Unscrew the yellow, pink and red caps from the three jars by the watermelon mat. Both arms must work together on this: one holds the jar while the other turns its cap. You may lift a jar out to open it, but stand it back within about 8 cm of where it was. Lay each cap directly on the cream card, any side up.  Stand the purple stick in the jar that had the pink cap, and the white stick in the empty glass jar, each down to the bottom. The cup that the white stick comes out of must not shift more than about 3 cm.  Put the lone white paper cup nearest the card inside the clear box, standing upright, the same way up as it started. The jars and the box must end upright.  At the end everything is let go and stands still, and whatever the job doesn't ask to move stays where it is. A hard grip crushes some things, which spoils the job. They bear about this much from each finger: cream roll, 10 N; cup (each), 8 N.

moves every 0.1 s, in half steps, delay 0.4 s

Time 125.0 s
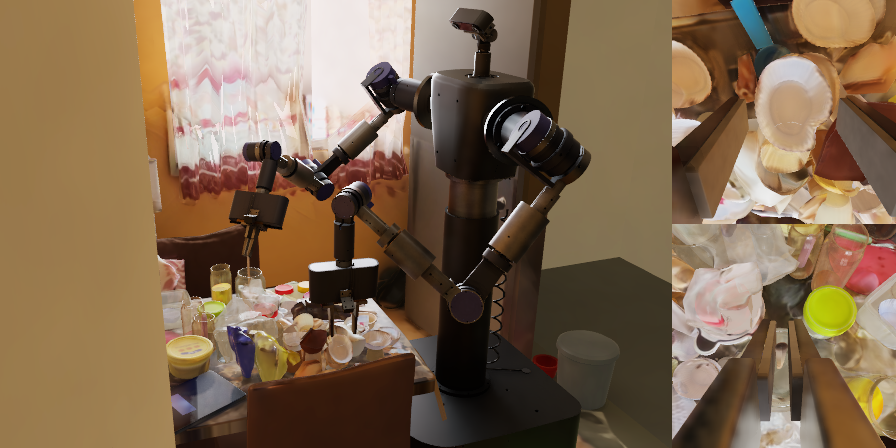C520 R442685690479577440405498530006e491670803 L507702612499600503403500477046e576674596

R500512500 L499528508500498500495
R500506500 L498516510500500500495
L498506512500500500495
R500500500500500500516 L497502509500500500495
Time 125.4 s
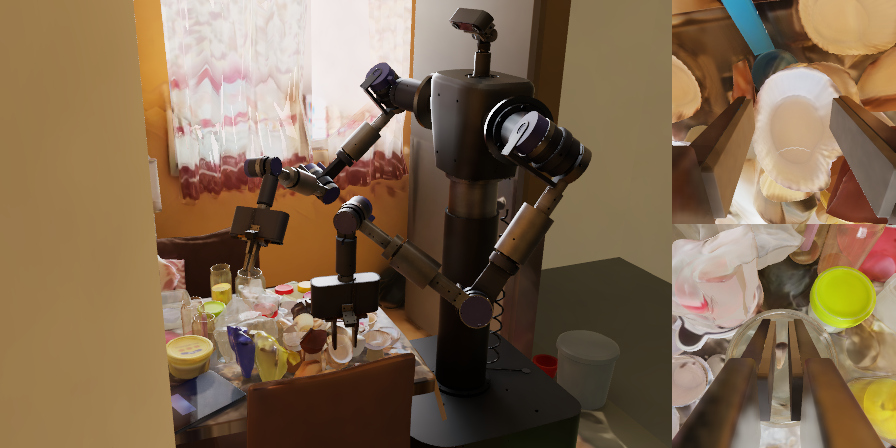C520 R442696690480577440405498530006e495674806 L508710611499600504403500477039e581677596

R500500500500500500516 L498500506500500500495
L499500504500500500495
L499500502500500500495
L500500500500500500495
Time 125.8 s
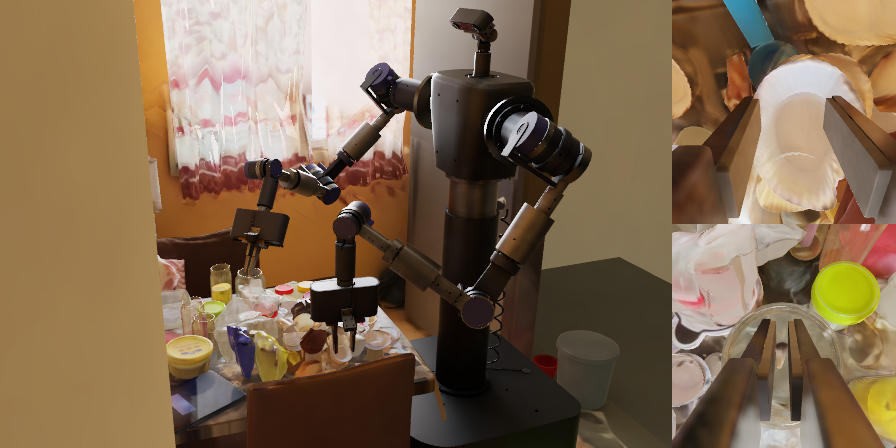C520 R442697690480577440405498530012e496674806 L507713613499600504403500477032e582678598

L500500500500500500495
L500500500500500500495
L500500500500500500495
L500500500500500500495
